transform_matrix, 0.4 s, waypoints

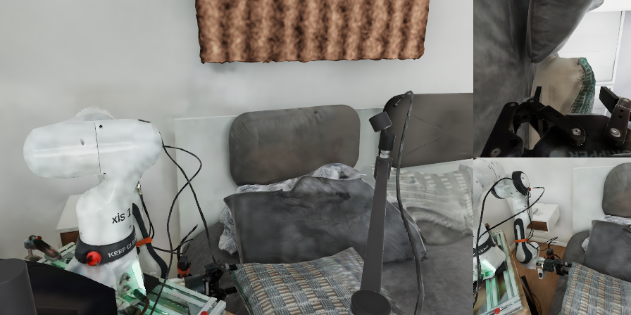R 363 -133 92, 72 -70 1, -3 -2 100, 88. Camera -457 -546 830, 84 43 -33, 45 -89 0
matrix: 0.696 -0.029 0.717 0.363 0.717 -0.015 -0.697 -0.133 0.031 0.999 0.010 0.092; gripper: 0.088

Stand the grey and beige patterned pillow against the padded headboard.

matrix: 0.603 -0.029 0.798 0.379 0.797 -0.020 -0.603 -0.164 0.033 0.999 0.011 0.091
